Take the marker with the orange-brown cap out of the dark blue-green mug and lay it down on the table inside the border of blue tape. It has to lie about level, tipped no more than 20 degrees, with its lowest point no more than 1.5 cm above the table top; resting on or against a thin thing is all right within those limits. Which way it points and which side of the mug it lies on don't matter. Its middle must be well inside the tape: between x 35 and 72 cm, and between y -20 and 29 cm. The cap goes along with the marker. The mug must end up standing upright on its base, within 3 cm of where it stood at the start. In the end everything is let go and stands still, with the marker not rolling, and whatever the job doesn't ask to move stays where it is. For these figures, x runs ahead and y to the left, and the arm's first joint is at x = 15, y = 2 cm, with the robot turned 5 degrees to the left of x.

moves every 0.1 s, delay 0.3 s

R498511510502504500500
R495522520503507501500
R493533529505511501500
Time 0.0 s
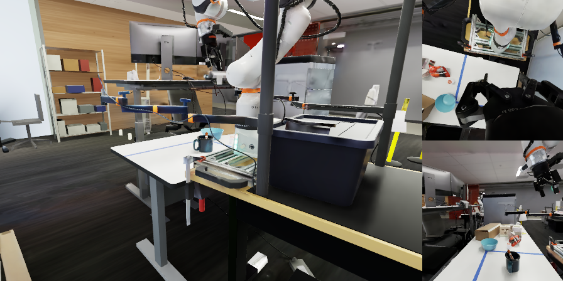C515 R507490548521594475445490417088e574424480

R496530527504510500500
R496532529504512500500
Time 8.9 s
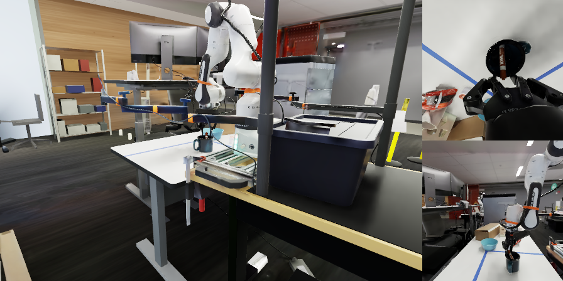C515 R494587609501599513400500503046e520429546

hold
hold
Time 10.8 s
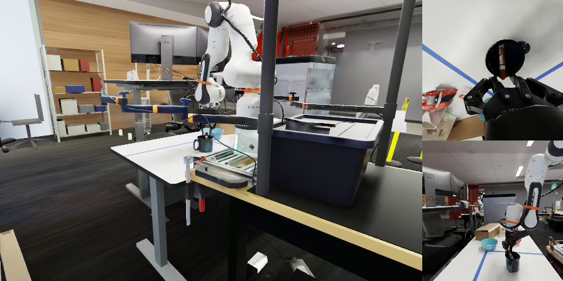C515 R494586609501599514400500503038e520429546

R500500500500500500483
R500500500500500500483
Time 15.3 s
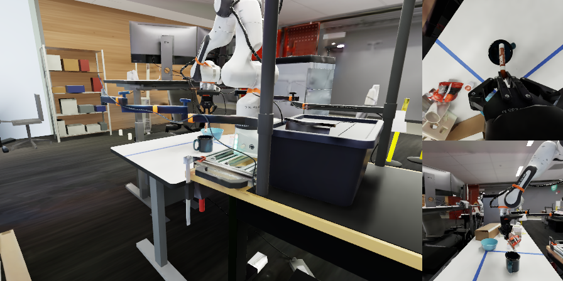C515 R494563613501600491400501503018e531421536

R446526505486496500490
R449534506485496501490
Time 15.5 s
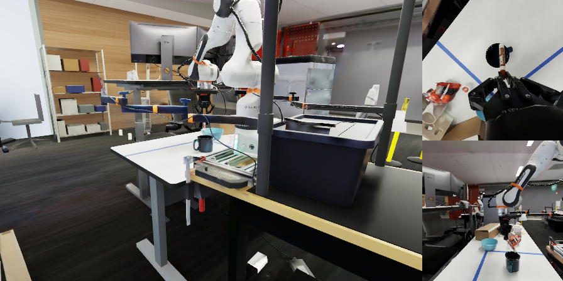C515 R489562611502599487400502499018e529422537

R450539507485496501490
R453541507485496501490
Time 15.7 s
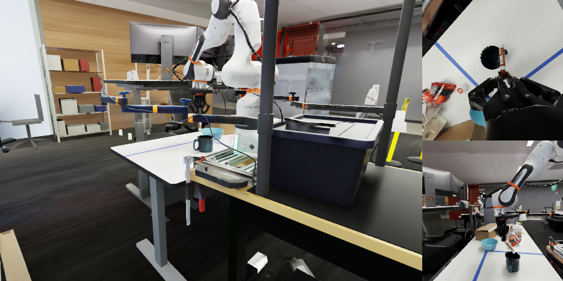C515 R483563610504598482400503496018e527424541

R455545506485496501490
R457547506485496501490
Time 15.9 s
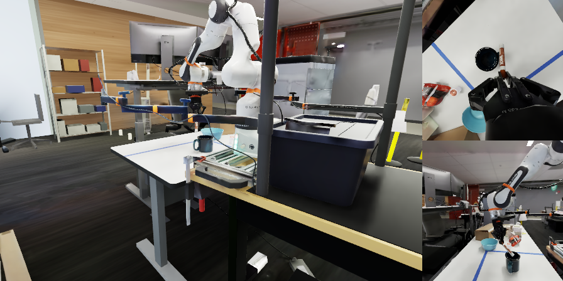C515 R477566610505597476400504493018e523428546

R459548506485495502490
R462551506484495502490
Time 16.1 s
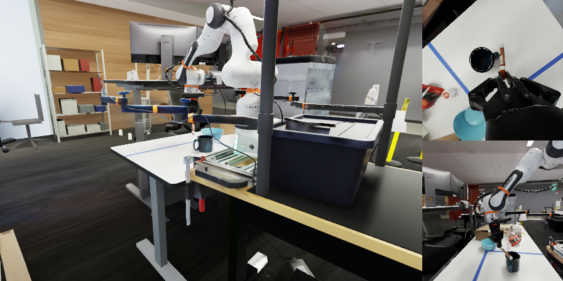C515 R472571610507595470401505491018e520433552

R465554506484494503490
R469552506485494503490
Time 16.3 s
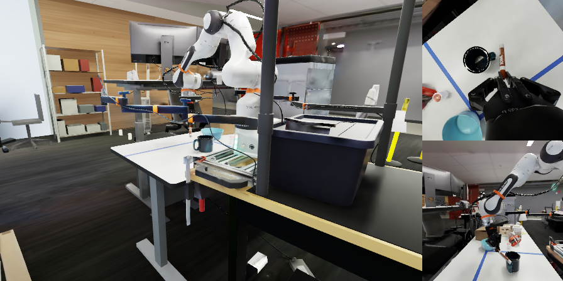C515 R468576609509593465401505488018e516439557

R473555506484494503490
R477556505483494503490
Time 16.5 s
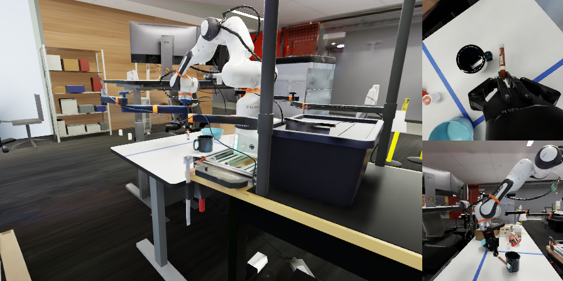C515 R464582609511590459401506486018e513446562

R480548505486495503490
R483543506490496504490
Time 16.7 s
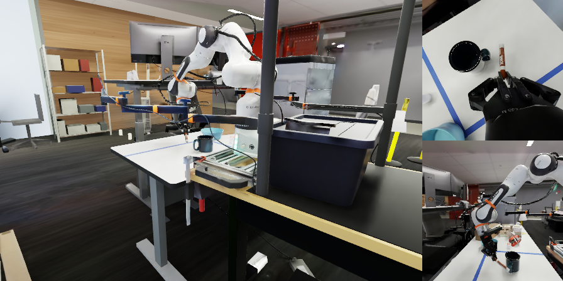C515 R461588609513587453402505483018e510454567

R485537505494498504490
R486529504496498504490
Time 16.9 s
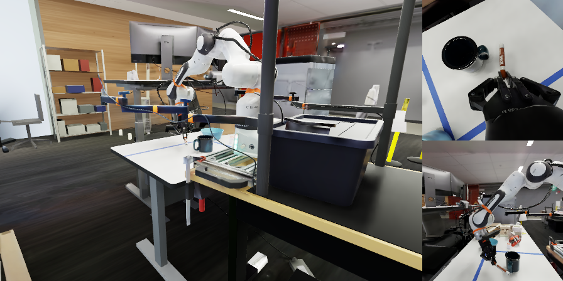C515 R460595609515584447402505480018e508462571

R488523503497498504490
R489516503498498504527
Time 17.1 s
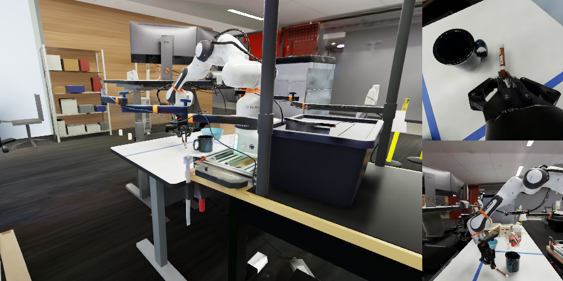C515 R459600609516582444402504479018e507469573

R491512502498499504527
R492510501498499504527
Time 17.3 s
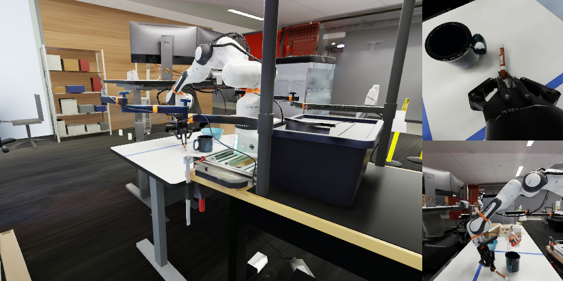C515 R458604610516581443402504479018e506473574

R492509501498499503518
R493509500498499503509
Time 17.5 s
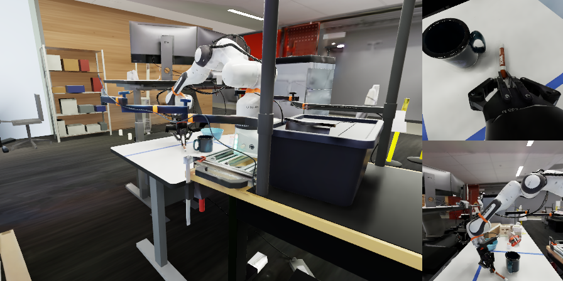C515 R458605610515581443402503478022e505474574

R493509500498499503500
R493509500498499503500
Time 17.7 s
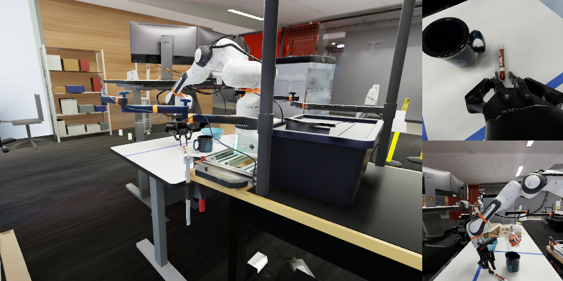C515 R458605610515581443402503478040e505475575

R495507500
R498504501
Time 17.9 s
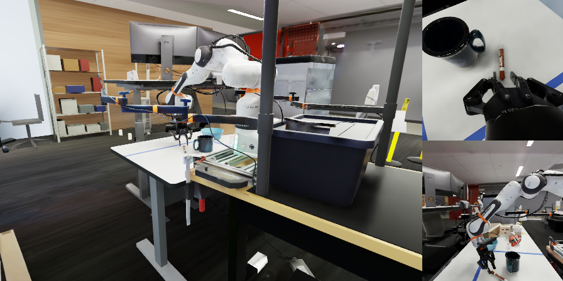C515 R457605610515581443402503478045e505475575

hold
R501498501
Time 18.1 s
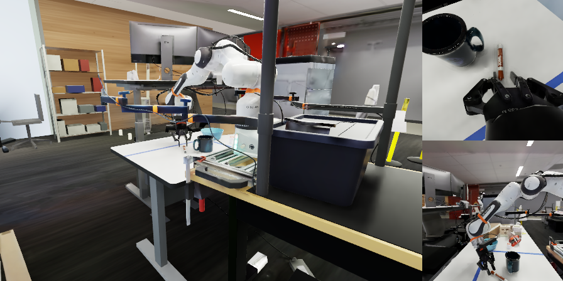C515 R456607610514581442403501478045e505477575

R501497501
R500487503500500500516
